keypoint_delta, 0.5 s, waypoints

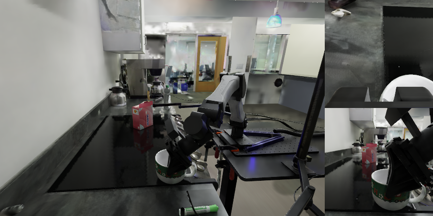R 27 372 466, -77 64 -4, -8 -4 100, 8. Camera 441, 0 29 96, 100 0 0

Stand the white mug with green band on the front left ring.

R475460582529487414512489392
